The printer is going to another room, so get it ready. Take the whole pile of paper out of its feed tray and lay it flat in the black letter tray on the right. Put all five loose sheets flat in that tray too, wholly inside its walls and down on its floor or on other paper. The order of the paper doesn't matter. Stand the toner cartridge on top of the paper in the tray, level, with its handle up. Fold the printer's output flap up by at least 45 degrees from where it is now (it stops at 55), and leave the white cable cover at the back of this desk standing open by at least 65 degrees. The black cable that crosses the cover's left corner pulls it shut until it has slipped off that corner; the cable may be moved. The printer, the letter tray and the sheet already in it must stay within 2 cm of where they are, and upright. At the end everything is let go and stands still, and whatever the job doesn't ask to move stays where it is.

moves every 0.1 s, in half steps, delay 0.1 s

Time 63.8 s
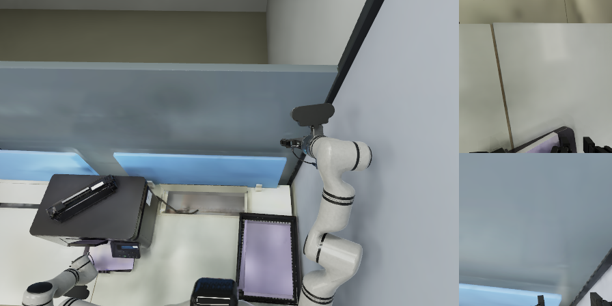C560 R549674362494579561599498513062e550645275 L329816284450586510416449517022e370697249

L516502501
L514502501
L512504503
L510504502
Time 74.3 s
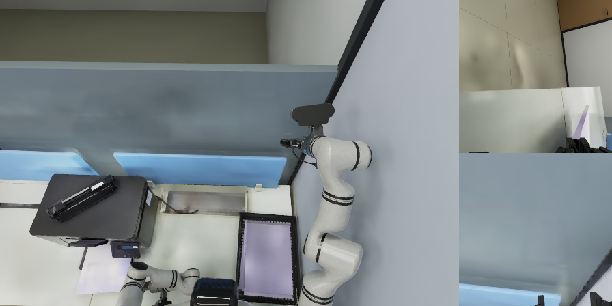C560 R549674362494579561599498513062e550645275 L387808260410543492457411510010e418744268

L498498502502500500515
L495496503
L497496503
L497498503
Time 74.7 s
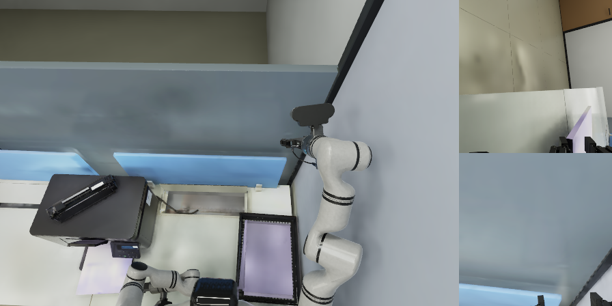C560 R549674362494579561599498513062e550645275 L387808260410543491456411510026e418744268

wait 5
L518500510500494502505
L537500518500490502505
L536510551500506502500
L522518577499522504500e558490525
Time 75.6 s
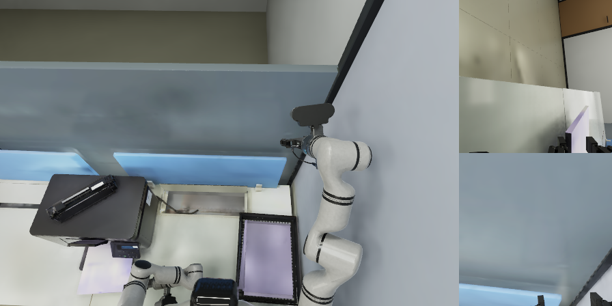C560 R549674362494579561599498513062e550645275 L390808264410541489458410509030e422743270

L514520587503526505500e553488522
L513520583502524502500
L500518564502514500500
L491516551
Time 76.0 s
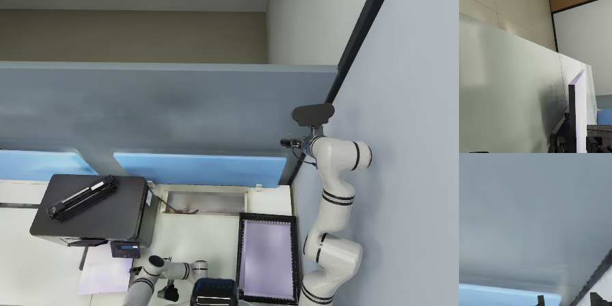C560 R549674362494579561599498513062e550645275 L391811279408538503463408514030e431742273

L481508531
L476504515
L472502504
L471502502
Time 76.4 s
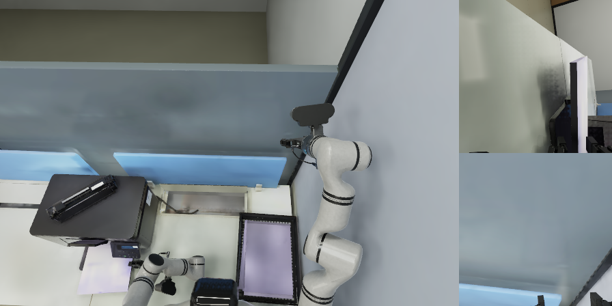C560 R549674362494579561599498513062e550645275 L387812285408538505463408514030e430741274

L471502502
L471502502
L484502500
L494502499
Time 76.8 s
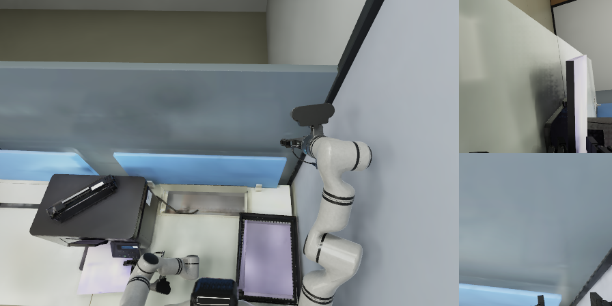C560 R549674362494579561599498513062e550645275 L382812286408538505463408514030e426740275

hold
hold
L502502500498500500470
L502502500498500500470
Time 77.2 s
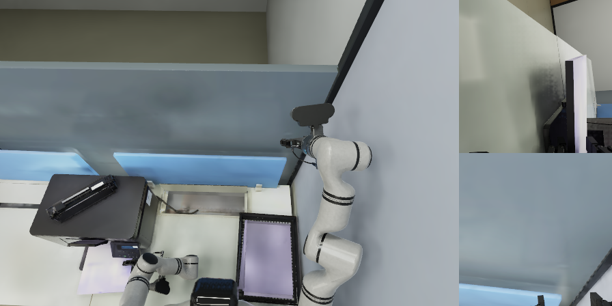C560 R549674362494579561599498513062e550645275 L381813286408538505463408514025e425740275

L500500498500500500481
L504504499500500498486
L504504499498500498486
L502504500498500498486
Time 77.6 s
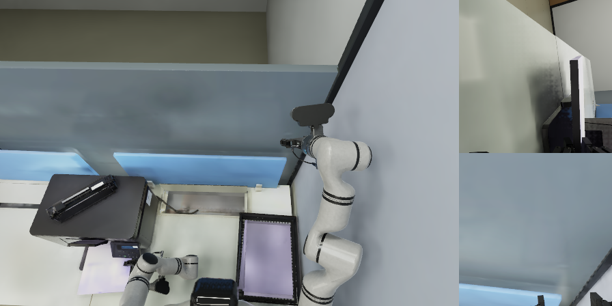C560 R549674362494579561599498513062e550645275 L381812286407538505463408514015e425740275

L502504500
L502504498
L502504498
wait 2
L503490495
L502478490
L504472474500494502490
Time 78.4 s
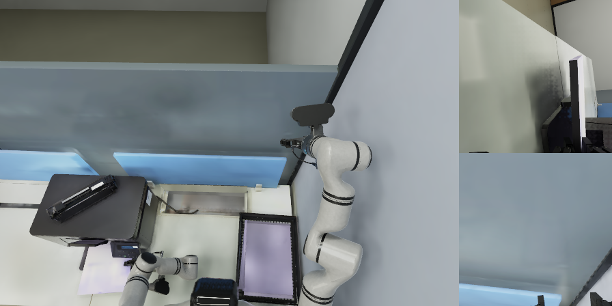C560 R549674362494579561599498513062e550645275 L382811285408539505462409515016e424740275

L503470460499488504490
L503474449501484504490
L501478441499482504490
L500478434499478504490
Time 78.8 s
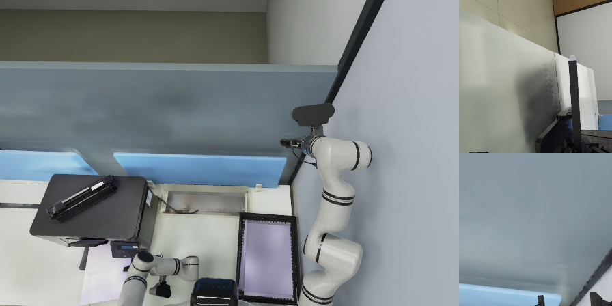C560 R549674362494579561599498513062e550645275 L383808278408540499461409511014e422739276

L499476430499474504490
L497474428499472504490e486490507
L495474427499470504490e485486511
L496474442499472504490
